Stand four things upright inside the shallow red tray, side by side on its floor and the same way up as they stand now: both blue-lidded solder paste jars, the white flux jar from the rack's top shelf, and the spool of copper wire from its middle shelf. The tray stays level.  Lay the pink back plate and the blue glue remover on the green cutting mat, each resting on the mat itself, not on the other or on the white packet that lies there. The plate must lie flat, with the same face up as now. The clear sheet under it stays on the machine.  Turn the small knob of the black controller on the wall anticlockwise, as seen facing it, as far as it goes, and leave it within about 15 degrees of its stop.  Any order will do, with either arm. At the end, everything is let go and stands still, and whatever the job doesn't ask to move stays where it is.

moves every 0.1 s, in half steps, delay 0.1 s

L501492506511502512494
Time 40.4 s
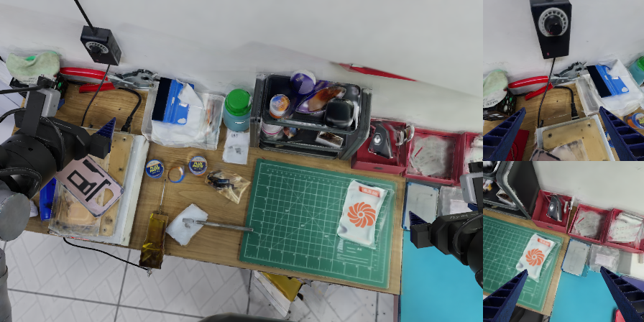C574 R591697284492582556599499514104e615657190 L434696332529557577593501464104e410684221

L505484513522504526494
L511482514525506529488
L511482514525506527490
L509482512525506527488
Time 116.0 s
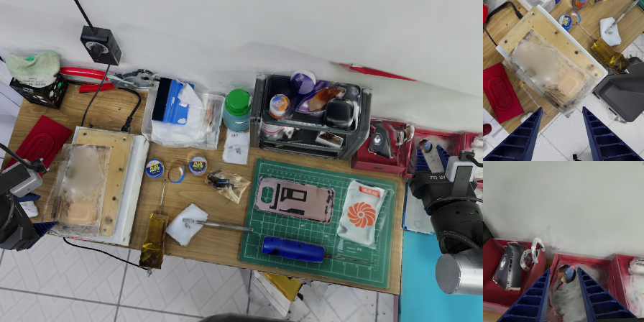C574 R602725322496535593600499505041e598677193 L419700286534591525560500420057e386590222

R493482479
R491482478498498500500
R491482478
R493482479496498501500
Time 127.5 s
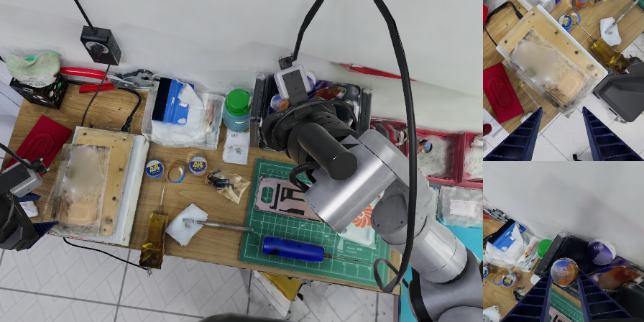C574 R521687329472567569593500538034e583667247 L419700286534591525560500420057e386590222

R506496472
R504496474
R505496476
R505498485
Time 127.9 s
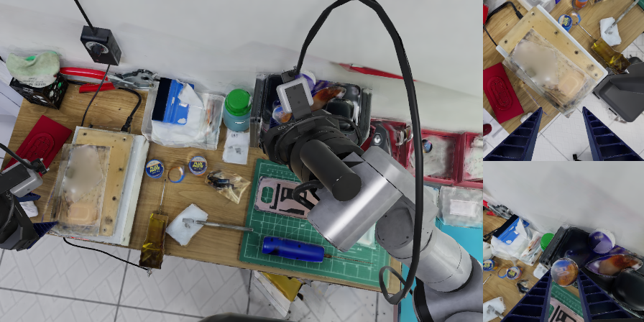C574 R522686324472567569593500538034e584668245 L419700286534591525560500420057e386590222

R503500485
R504500483e519492495
R504500483e521488495
R503498485
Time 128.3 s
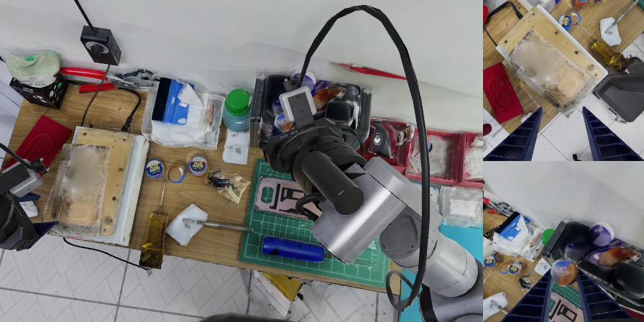C574 R523686321473567569593500537034e586668244 L419700286534591525560500420057e386590222

R501498485
R503500485
R501500487
R502500489
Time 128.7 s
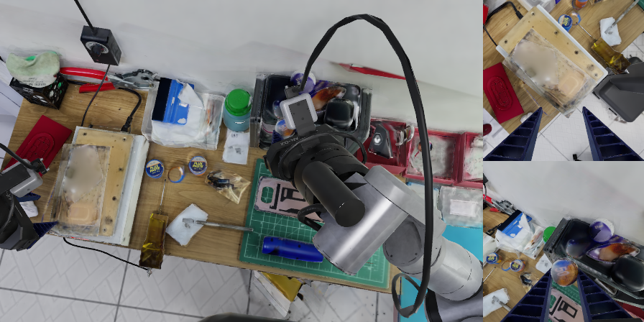C574 R523685318472567569593500538034e588667243 L419700286534591525560500420057e386590222

R504500491e518488498
R504502491e520484499
R500500492
R500500490
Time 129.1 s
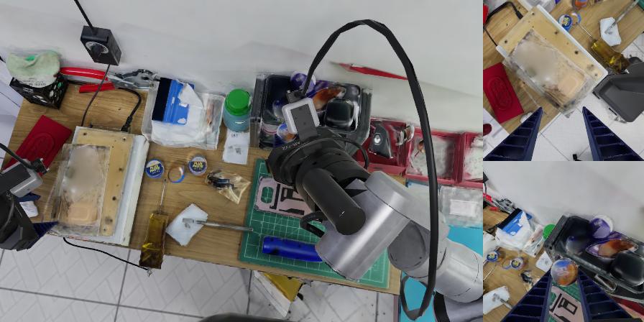C574 R523685316473567569593500537034e590666243 L419700286534591525560500420057e386590222

R502498491
R502500491
R502500491
R504502491e516486498
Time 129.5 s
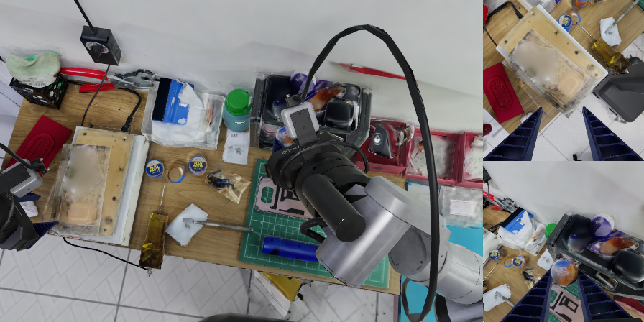C574 R523685314472567569593500538034e591665243 L419700286534591525560500420057e386590222

R504500493e518484500
R501498494
R498500492
R501502494
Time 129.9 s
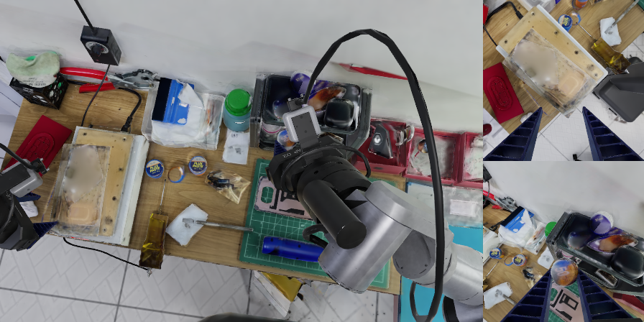C574 R523685313472567569593500538034e593664243 L419700286534591525560500420057e386590222

R503502497
Re510492500
Re508492500
hold
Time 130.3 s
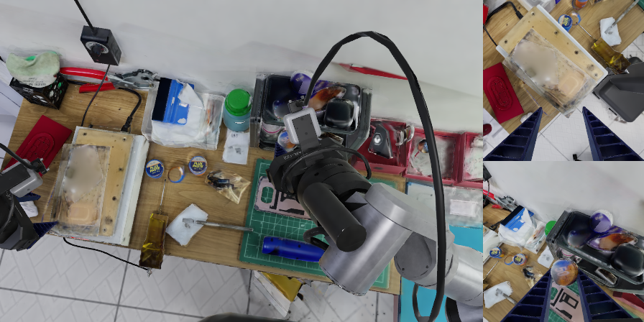C574 R524685313473567569593500537034e594663243 L419700286534591525560500420057e386590222

hold
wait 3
R503506497e505500495
R509520496496496501500e513504485
R521540493490492500500e520508471
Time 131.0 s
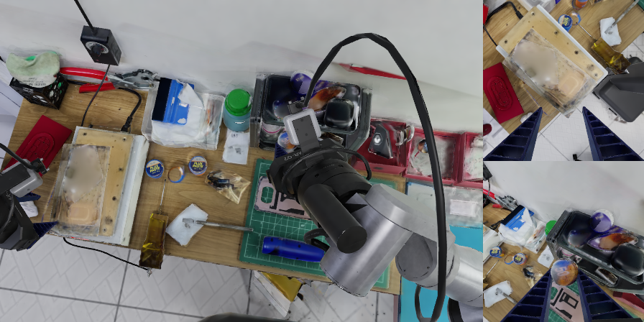C574 R524686312471568568592500539034e595663241 L419700286534591525560500420057e386590222

R537558491485490499500e529510458
R549570489484490502500e536510444
R560578484484490504500e540508433
R571580479485490508500e544504422
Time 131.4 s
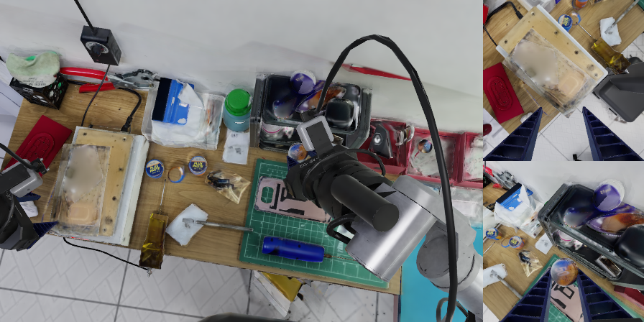C574 R530698309465573558588505547034e601665232 L419700286534591525560500420057e386590222

R581578477488492509500e544496416
R594572478492498510500e542490414
R604564478498502511500e539482411
R619556481502506508500e537474411
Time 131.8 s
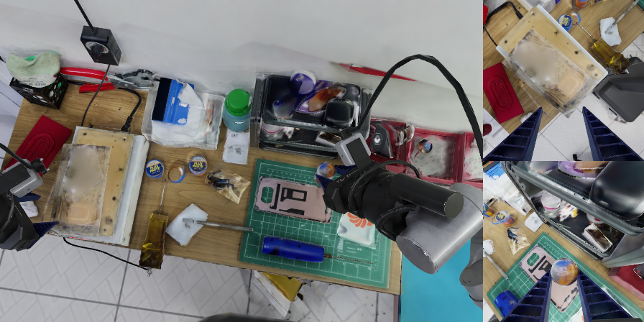C574 R549714304455573551584515553034e610663214 L419700286534591525560500420057e386590222

R629546482505510503500e531468419
R638536484510514498500e526462426
R640528484513516495500e523460433
R636520483512516491500e517460443
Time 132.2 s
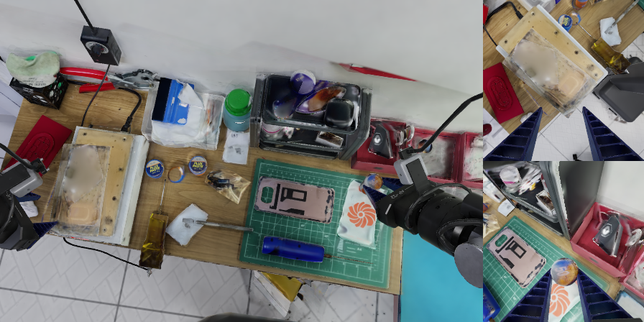C574 R572721301457569558587512549034e616657200 L419700286534591525560500420057e386590222

R625512483509514488500e514462456
R607506485507512488500e511468467
R582502489508510490500e507476476
R550502493504506493500e503486487
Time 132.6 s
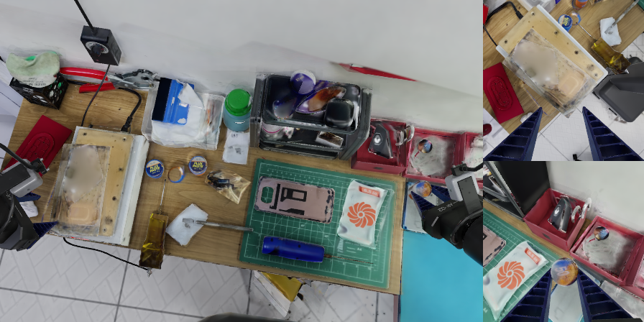C574 R597723298469567568591501541034e618650191 L419700286534591525560500420057e386590222

R522502497e501494496
R506500501
hold
hold
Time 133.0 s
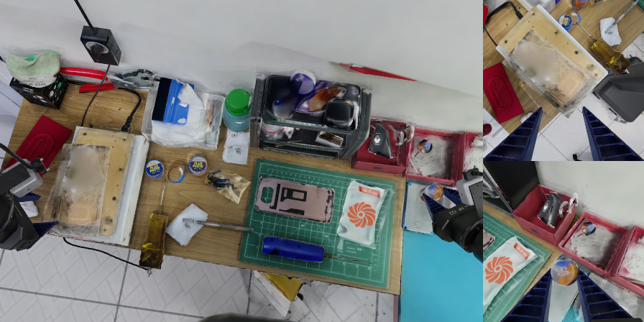C574 R599723298471567568592500540034e619649190 L419700286534591525560500420057e386590222

hold
R503500512
R502502524
R501504531
R500504525
R500504525
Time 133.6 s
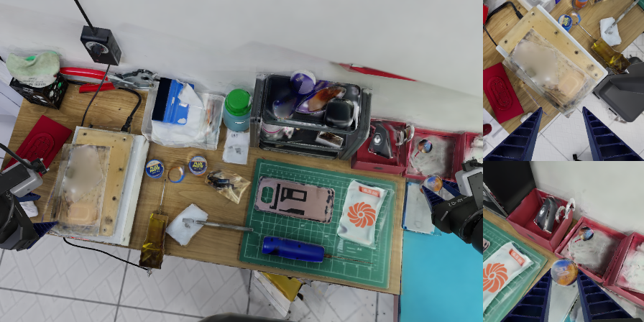C574 R599723303471567568592499540034e618651194 L419700286534591525560500420057e386590222

R500504529
R499504531
R500502525
R500506525
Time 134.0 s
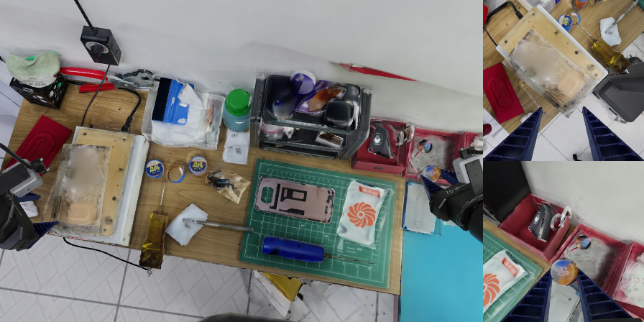C574 R599724309471567568592499540034e618653199 L419700286534591525560500420057e386590222

R500508527
R500508529
R500504516
R499510513
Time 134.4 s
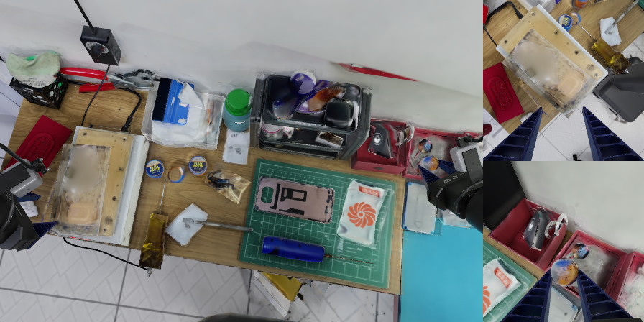C574 R599725313471567568592499540034e616656203 L419700286534591525560500420057e386590222

R500520516
R501524512
R501524504
R498524500
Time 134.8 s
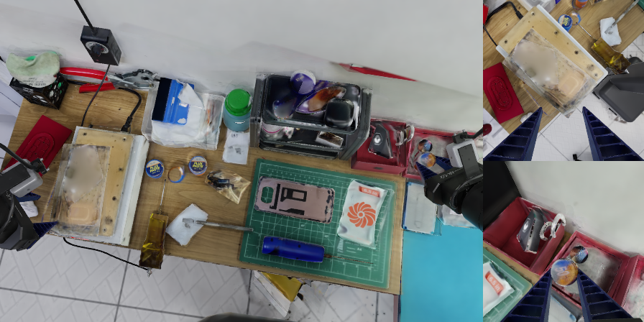C574 R600728315471567568592499540034e615658206 L419700286534591525560500420057e386590222

R499522502
R499512502500502502514
R498504500500502502509
hold
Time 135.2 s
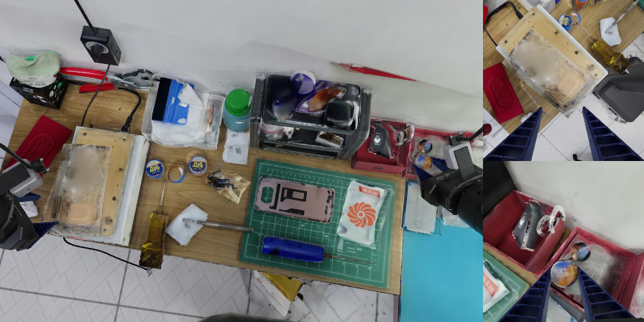C574 R600732316471567568592500539043e614660206 L419700286534591525560500420057e386590222

hold
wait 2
R503490493
R506480488
R507480488
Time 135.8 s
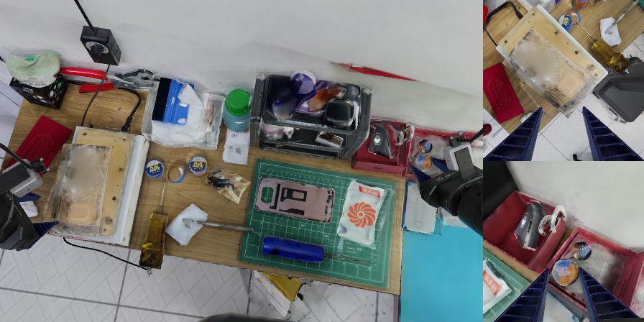C574 R600731315471567568592500539043e614659205 L419700286534591525560500420057e386590222

R505482487
R507480484
R507482486
R505482487
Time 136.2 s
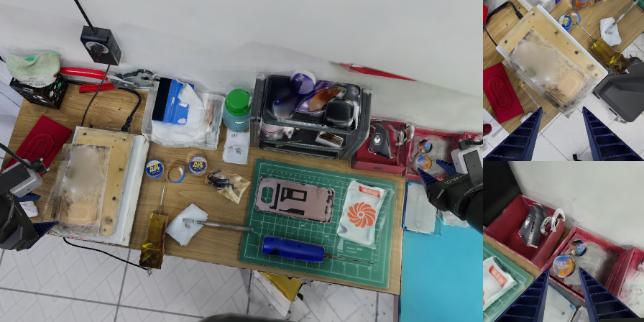C574 R601726312471567569592500539043e616656202 L419700286534591525560500420057e386590222

R507478484
R507480486
R503492493
hold
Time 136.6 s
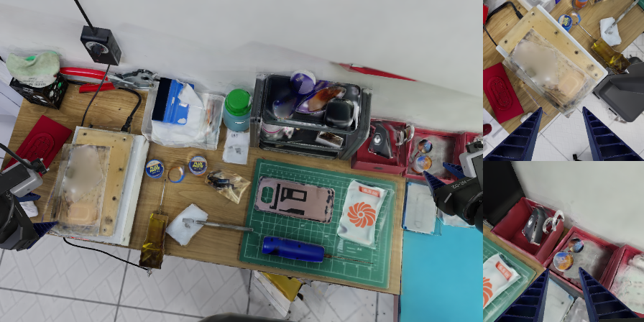C574 R602723310471567569592500539043e618653200 L419700286534591525560500420057e386590222

hold
hold
R494498499e501498504
R474490502497496503500e502496508
R450482505493494506500e502496518
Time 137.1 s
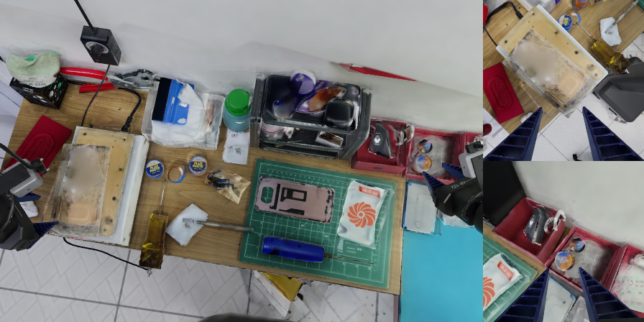C574 R600722309470567567592501540043e618653201 L419700286534591525560500420057e386590222

R430472506491492506500e503494524
R415466503489490507500e502490528
R407460499487490505500e504488534
R410458492486492501500e504486536
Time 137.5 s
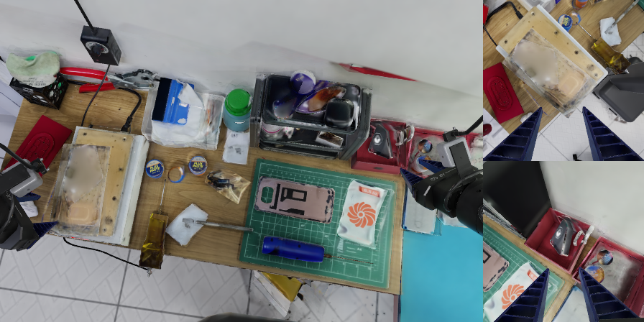C574 R586717310464571561590509543043e618651205 L419700286534591525560500420057e386590222

R415458487485494499500e502484536
R424458483487498497500e502482536
R436458482488502493500e502480534
R448460481491502490500e501480533
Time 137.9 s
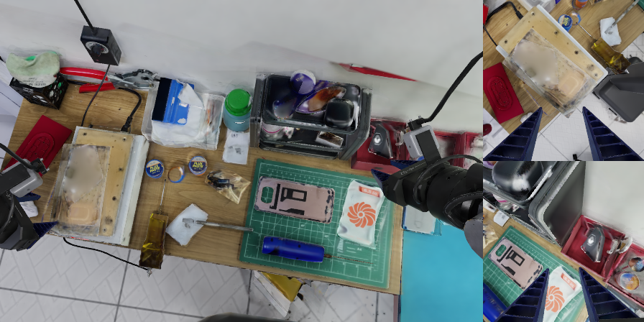C574 R568708306465578551590513541043e619648213 L419700286534591525560500420057e386590222

R460462485496504491500e500480529
R472466486498506490500e502480524
R481470488500506492500e501484520
R486478491501504494500e499488515
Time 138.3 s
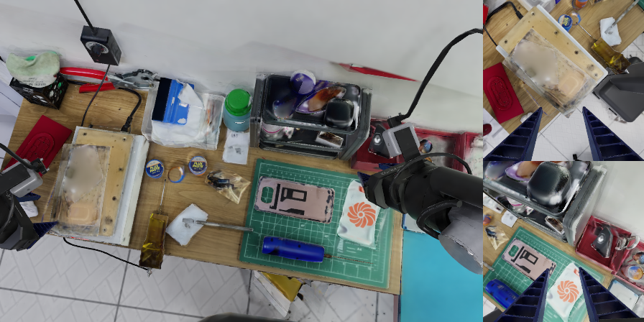C574 R562702304471581551592509537043e619644217 L419700286534591525560500420057e386590222

R493488496e500492510
R498494499e499496504
hold
hold
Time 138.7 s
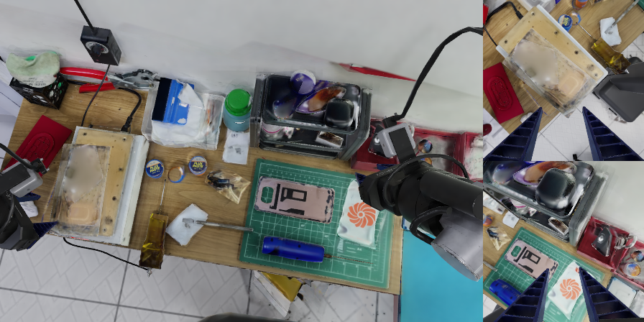C574 R561699303474582551593507536043e619643219 L419700286534591525560500420057e386590222

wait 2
R497504503498504500500e496506507
R480516511497508505500e488518521
R453534519494512510500e474534539
R427548523489514513500e460546557
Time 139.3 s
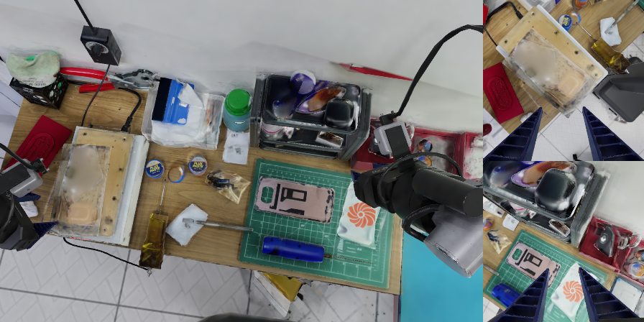C574 R557703305474582551595511530043e615647224 L419700286534591525560500420057e386590222

R401558525485514514500e441552575
R378564524484514510500e424550587
R358564516485510506500e405542596
R344560509489508498500e389530598
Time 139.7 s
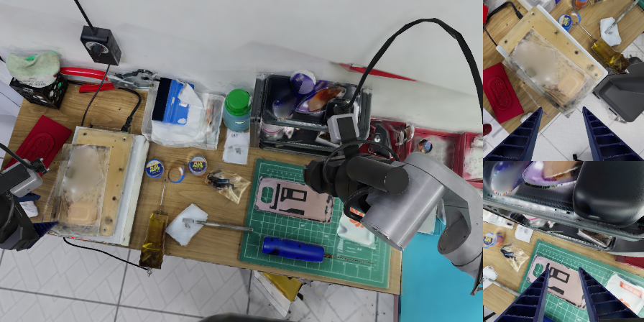C574 R532715310472585545596522518043e600656240 L419700286534591525560500420057e386590222

R344554501496506491500e374516593
R349542494503500485500e367504582
R365530492510498481500e366490568
R381520493516498480500e372482552
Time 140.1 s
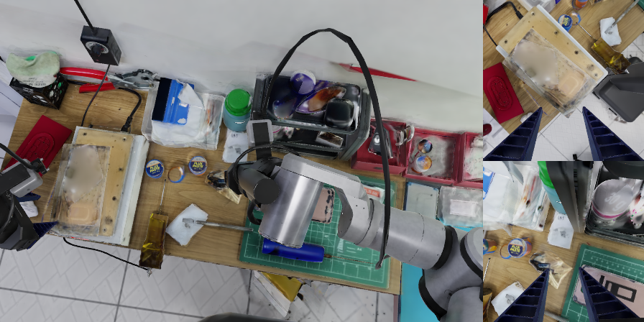C574 R501724309481586546598514514043e575658256 L419700286534591525560500420057e386590222

R403510496522496480500e385478537
R424500499523496484500e406478522
R447496500520496489500e431482512
R470496503513498493500e460490505
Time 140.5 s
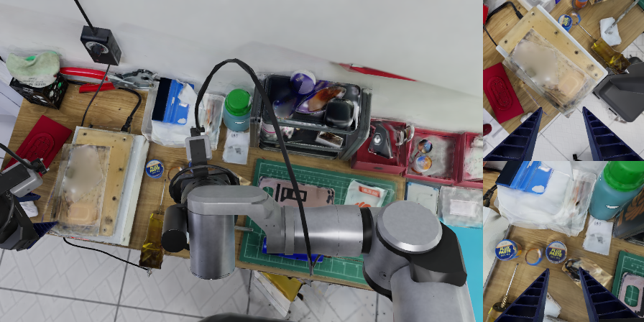C574 R485724308488581557599503517043e557655263 L419700286534591525560500420057e386590222

R490500502505498497500e484496502
hold
hold
hold
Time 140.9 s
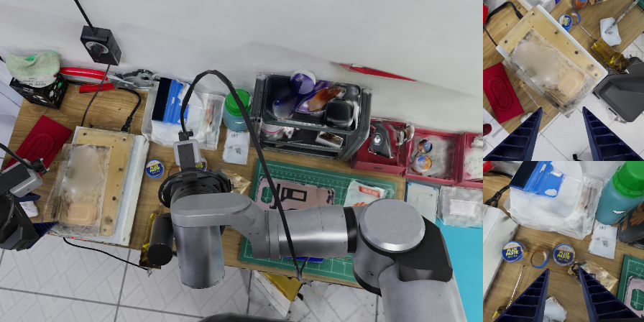C574 R482724309489579560598500518043e552654263 L419700286534591525560500420057e386590222

hold
R497510507500500500511
R499520513500500500511
R499526515500500500507
R500520508
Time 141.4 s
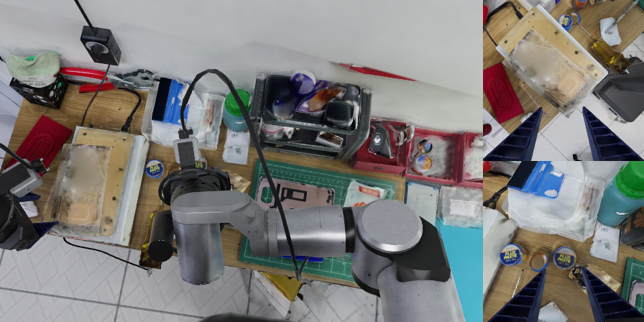C574 R482726310489579561598500518053e552655263 L419700286534591525560500420057e386590222

R498520509
R497522513
R498524517e486496501
R498516511e488494503
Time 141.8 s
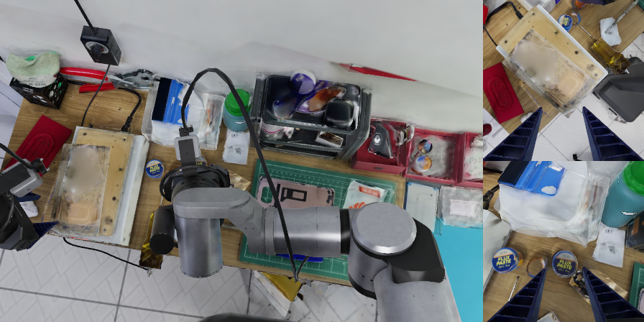C574 R481731313489579560598501518054e550656262 L419700286534591525560500420057e386590222

R500514510
R498518511
R499514506
R500506502
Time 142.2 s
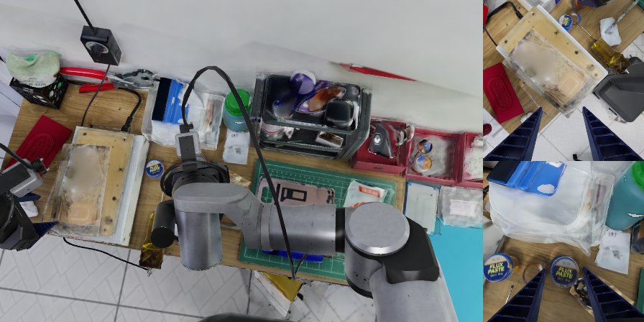C574 R481734316489579561598500517054e549656262 L419700286534591525560500420057e386590222

R500502498500500498494
R500502498500500498494
R500500498500500500488
R500500500500500500488
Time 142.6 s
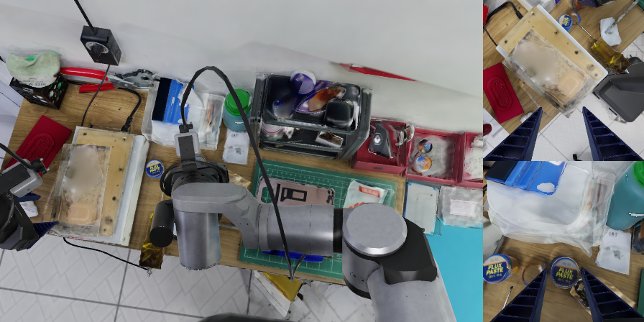C574 R481734316489579561598500517047e548656262 L419700286534591525560500420057e386590222

R500502500500500500488
R500502500500500500488
R500500498500500500488
R500500498500500500494
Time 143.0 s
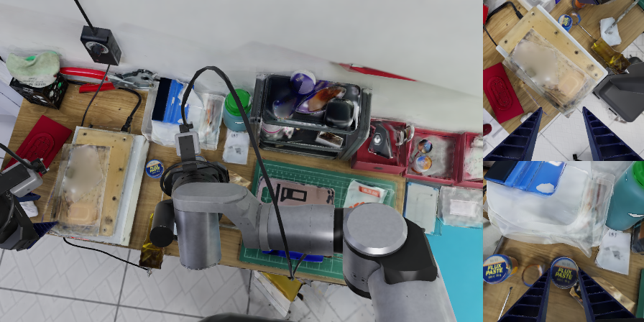C574 R481734316489579561598500517039e548656262 L419700286534591525560500420057e386590222

R500500498500500500494
R501490496500500500494
R503478493500500500504
R503470495
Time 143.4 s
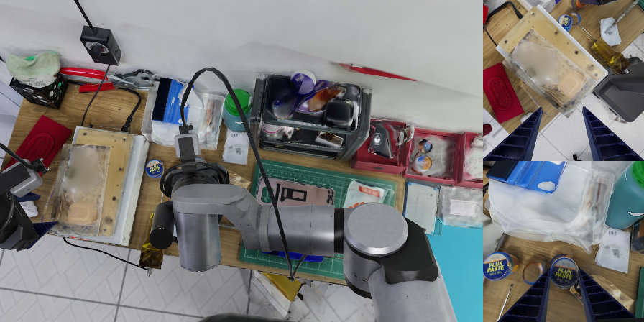C574 R482732314489579560598500518038e549655262 L419700286534591525560500420057e386590222

R501474498
R504476491
R507476486e513478511
R505474485e511478512
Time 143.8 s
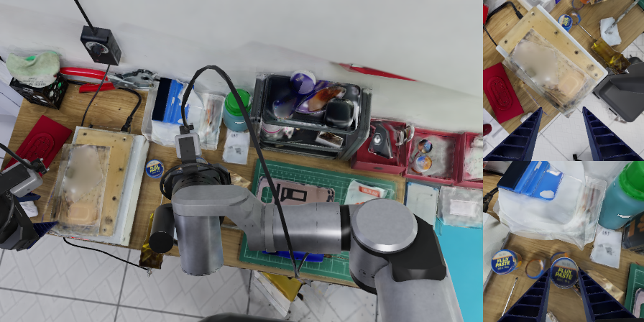C574 R482728312489579560599500517038e551653264 L419700286534591525560500420057e386590222

R507474486
R509474484
R507474486
R504482491
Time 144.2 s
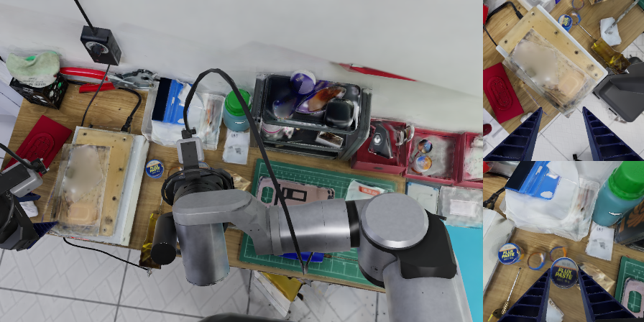C574 R484723309489579561598500518038e553650265 L419700286534591525560500420057e386590222

R501490498
R500496502
R500496502
R500496502
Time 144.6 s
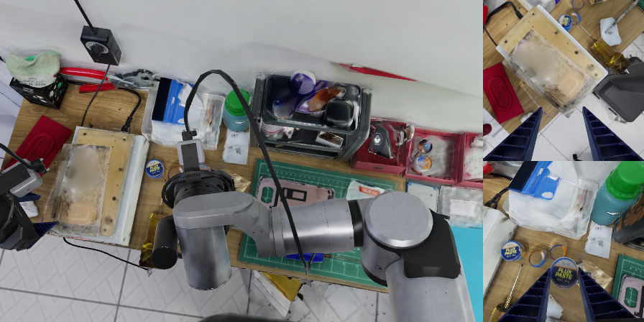C574 R484722308489579561598500518039e554650265 L419700286534591525560500420057e386590222

R500496502
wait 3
R517502504498506500500e510500500
R562504510495522503500e535502500
R623508517491544504500e569502494
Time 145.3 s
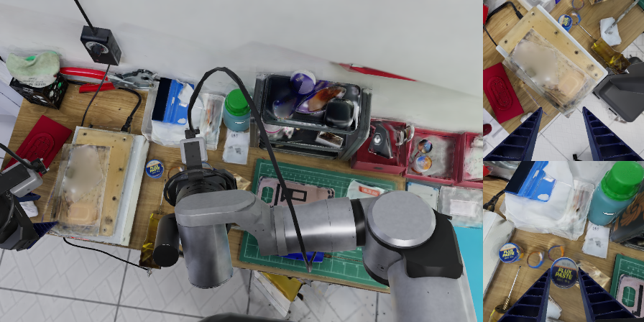C574 R490722310493580560599501510039e559649265 L419700286534591525560500420057e386590222

R675510513489562505500e595502486
R711508498491574504500e615500475
R733504479492580502500e626494460
R740494457494580499500e628488448
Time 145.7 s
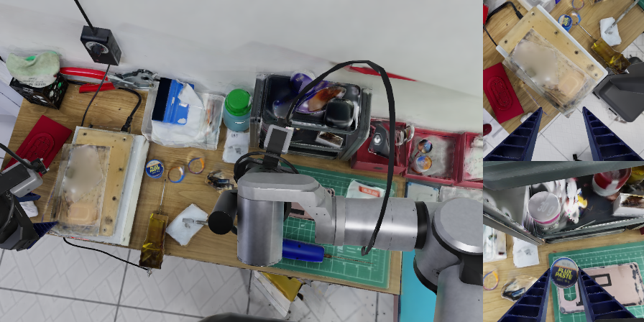C574 R526723310517583553594503465039e576649261 L419700286534591525560500420057e386590222

R732484438497578495500e619480439
R709476427500572492500e602476435
R672472425502560491500e583474440
R627474436504544491500e561478451
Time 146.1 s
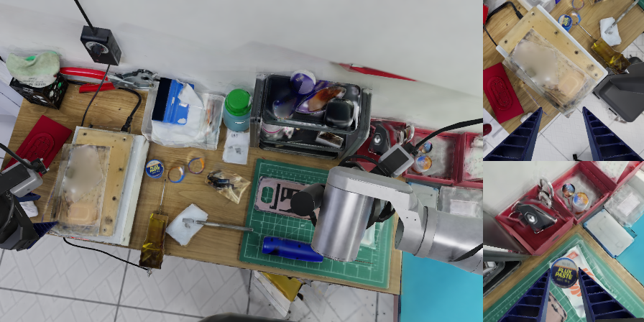C574 R573719298545582534561500420039e599645250 L419700286534591525560500420057e386590222

R573482461503524493500e534486470
R525494484500508498500e512496489
R503500497
hold
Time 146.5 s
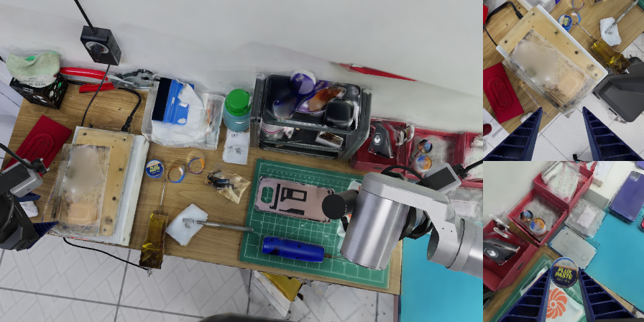C574 R587716291553580528547499412039e606642244 L419700286534591525560500420057e386590222

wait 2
R526512515500502500500e508498492
R593528546500508500500e524492472
R661530567503512497500e537484456
R656518552505510495500e530484462
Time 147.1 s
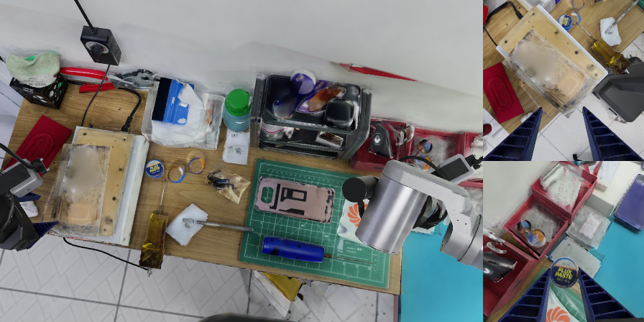C574 R598720297553580527546500411039e609641241 L419700286534591525560500420057e386590222

R578506519501506496500e514492482
R515502503
hold
hold
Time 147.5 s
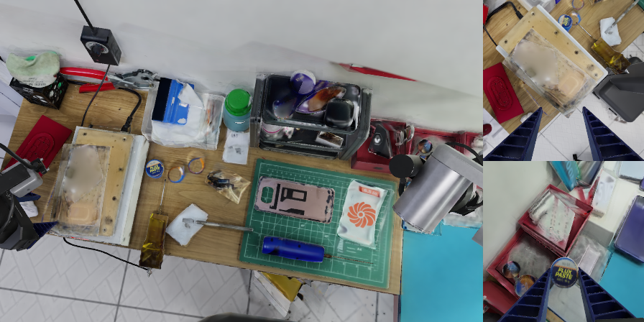C574 R613721302556579526542500409039e612640237 L419700286534591525560500420057e386590222

hold
R499502513
R500506525
R500508529
R501506520
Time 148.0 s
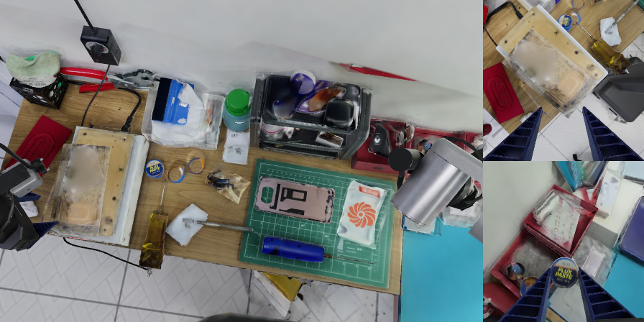C574 R613722305556579526542499409039e611640239 L419700286534591525560500420057e386590222

R503508520
R502510524
R502510526
R502506518
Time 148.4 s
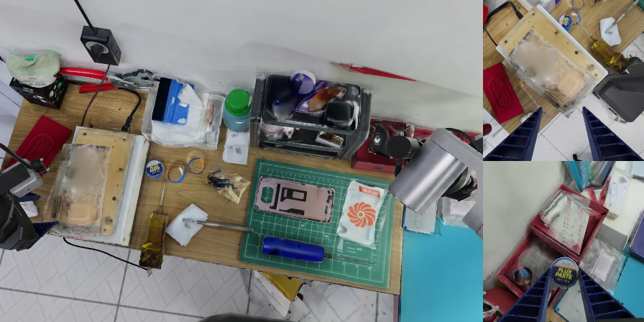C574 R613724309556579525542499409039e608642242 L419700286534591525560500420057e386590222

R501512514
R502520516
R501516512
R503516505
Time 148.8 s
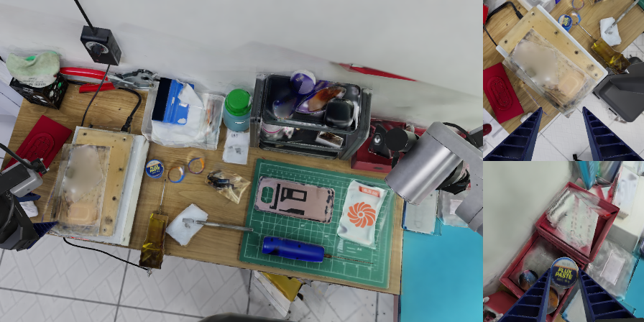C574 R613727313556579525542499409039e605644244 L419700286534591525560500420057e386590222

R501520504
R500526500
R502526500
R502516500500500500514
